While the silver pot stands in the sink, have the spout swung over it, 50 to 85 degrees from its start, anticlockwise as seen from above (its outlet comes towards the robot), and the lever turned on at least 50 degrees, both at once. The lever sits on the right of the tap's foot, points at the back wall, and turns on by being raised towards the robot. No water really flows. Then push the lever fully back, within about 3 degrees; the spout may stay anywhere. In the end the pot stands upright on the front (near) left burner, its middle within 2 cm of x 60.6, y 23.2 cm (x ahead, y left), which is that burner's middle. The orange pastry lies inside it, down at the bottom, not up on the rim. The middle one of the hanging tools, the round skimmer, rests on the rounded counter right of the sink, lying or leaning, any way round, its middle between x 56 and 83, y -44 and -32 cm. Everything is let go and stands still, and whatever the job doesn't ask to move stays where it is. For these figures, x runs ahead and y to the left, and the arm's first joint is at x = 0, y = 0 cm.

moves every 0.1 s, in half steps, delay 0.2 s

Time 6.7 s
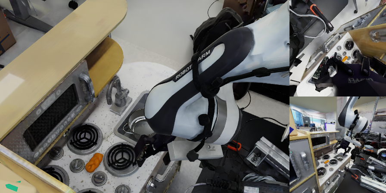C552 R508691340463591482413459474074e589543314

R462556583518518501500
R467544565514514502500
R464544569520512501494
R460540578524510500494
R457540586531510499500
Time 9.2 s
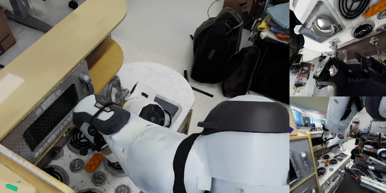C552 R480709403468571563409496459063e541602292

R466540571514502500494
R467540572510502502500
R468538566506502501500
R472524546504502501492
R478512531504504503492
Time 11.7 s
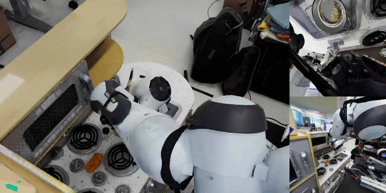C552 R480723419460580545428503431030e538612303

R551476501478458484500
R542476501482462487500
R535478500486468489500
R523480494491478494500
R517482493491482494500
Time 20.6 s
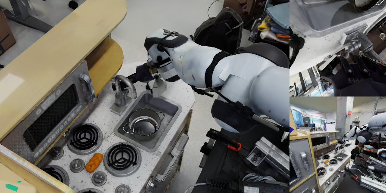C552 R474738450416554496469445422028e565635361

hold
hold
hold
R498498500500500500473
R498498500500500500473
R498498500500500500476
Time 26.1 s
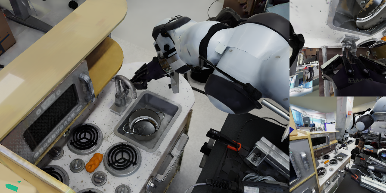C552 R486728444422563498489482402013e558612356

R459524527480526497500
R467532527482524497500
R469534525484522497500
R471534526486520498500
R476528522490516498500
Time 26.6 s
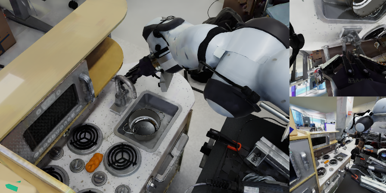C552 R479727448422563502473470409013e558614356

R480530521490514498500
R482532519490514500500
R482534519490516500500
R484532520492514501500
R485526516494510499500
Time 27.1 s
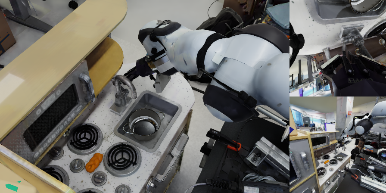C552 R477729449423564503466464413013e558618356

R487522514496508499500
R487518514498506500500
R490516512
R490516512
R490514509
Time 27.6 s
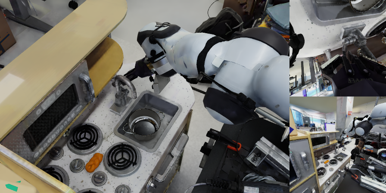C552 R476731450423564504463462415013e558621356

R489508506
R489502502
R489502502
R489502502
R489502502
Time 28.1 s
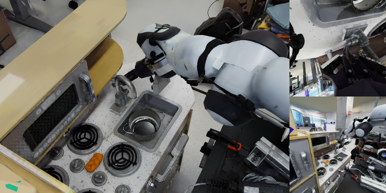C552 R477733451424565505461461417013e559622357

R498494502
R506486499
R525466498502500500506
R543446495502500500505
R567434485500510498514
R586426472497518495510
R584430460497520495508
R587438442495526493510
R591444428493530491510
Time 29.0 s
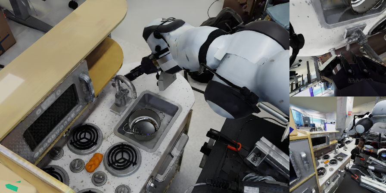C552 R484728454425565509456461419029e558615356

R583452427494528489508
R587452419490532488510
R591450416490534488510e505372444
R580454424490530490507e510386453
R574454411484532489507
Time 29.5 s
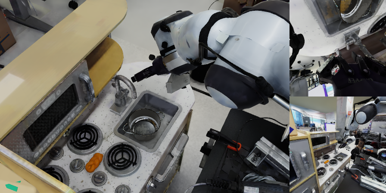C552 R497723448432570521439461431045e556599350

R568456398480534488507
R552462408481528491507
R539466393477526490500
R530470383474526487500
R526474395475520490500
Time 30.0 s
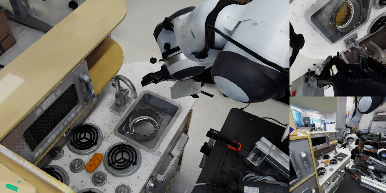C552 R508720439443577527423462448056e556587344

R517476387472518487506
R510480382470516487506
R509482388470514487500
R502484383468514486500
R501486378466514486500
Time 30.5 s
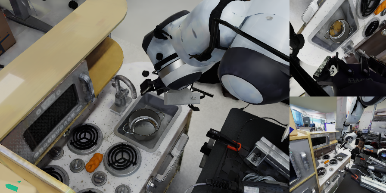C552 R508719424452585523414461466063e556580337

R502486383468514486500
R500488380468516486500
R499490378468518486500
R500492382470518487500
R494496383472520485500
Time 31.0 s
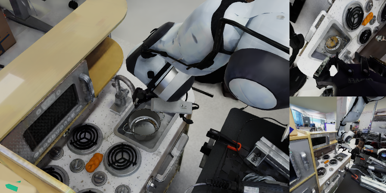C552 R503720408460591511409462483063e556576332

R488500382472524485500
R486502390474524485500
R479508395478528486500
R476514403480530484500
R482518418484528485500
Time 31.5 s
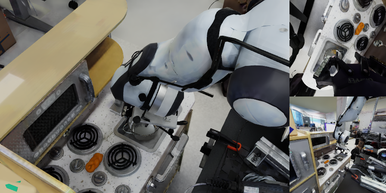C552 R495721392467595503406467503063e553576324

R476524429491532484500
R466530439495536483500
R473528455496530485500e475532447
R465532457501532484500e470542440
R462534461503536484500
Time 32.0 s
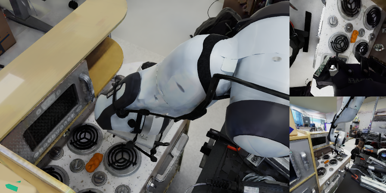C552 R486724378473596501407474525063e549579315

R470528473503532484500
R470528473505530485500
R476526476502526486500
R480522476500524486500
R485520479500520486500
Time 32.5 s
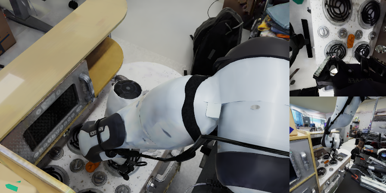C552 R476729372480598507413479544063e544587306

R494514485498516487500
R500510488498514487500
R506508491498512489500
R508504491498510489500
R508504489498508489500
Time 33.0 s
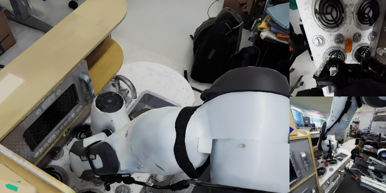C552 R469733368484598510419481555063e541595300

R508502487498508489500
R508502487500508490500
R514502490500506490500
R517500493500504490500
R523498496498502489500
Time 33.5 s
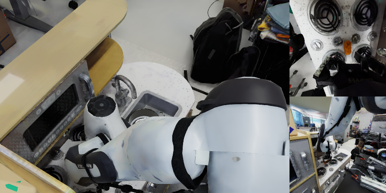C552 R466734367485598511422481559063e541598298

R525496498498500489500
R525494498497500491500
R525492496497500491500
R523492496497500493500
R519494495
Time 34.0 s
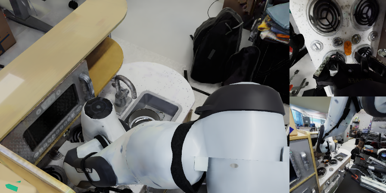C552 R466735367487598511422483560063e540599297

R515496494
R511496494
R507496495
R503494496
R500492498
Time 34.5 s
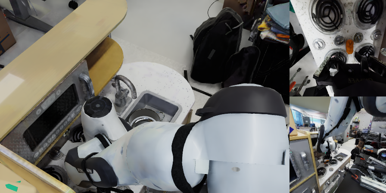C552 R468735366490599511422485560063e541599296

R498492498
R498494498
hold
hold
hold
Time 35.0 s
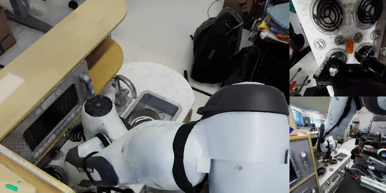C552 R469734366490599511422485561063e541598296

R500504500
R498504500
R498504500
R498504500
R498504500
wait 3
R497502504
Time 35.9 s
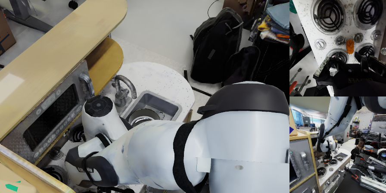C552 R469734366490599510422486561063e541598296

R480518513502492498500
R464530520503484496500
R462532520503486496500
R460544522502488498500
R464548520502492498500
R466550519502492498500
R469546515502494498500
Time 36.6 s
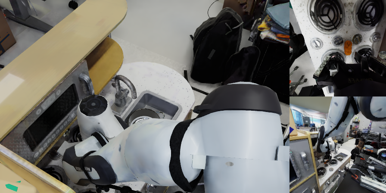C552 R465736368490599510418486555063e540602299

R474536512
R479532506
R483530503
R486530502
R487532502
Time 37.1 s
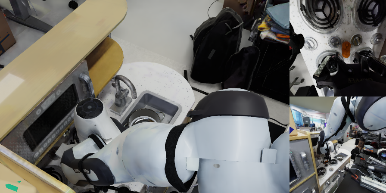C552 R462742370490599511416486553063e539608302

R487532502
R487530502
R487524502
R490518500
R490514498
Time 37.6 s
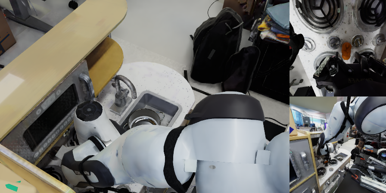C552 R461745371490599511416486552063e538611303

R492512499
R492512499
R494512499
R496510501
R498506502
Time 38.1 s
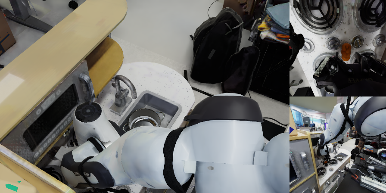C552 R461746370490599511416486552063e538613303

hold
R501496504
R501494504
R502494502
R502496500
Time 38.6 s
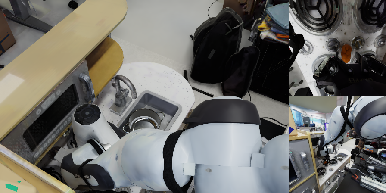C552 R460748370490599511416486553063e538615303

hold
hold
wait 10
R504498501500500500460
R504500501500500500460
R502498500500500500460
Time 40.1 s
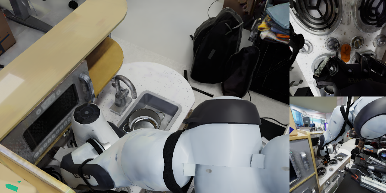C552 R460747371490599511416486553061e538614303

R500498498500500500460
R500498498500500500460
R500498498500500500461
R500498500500500500462
R500498500498500500462
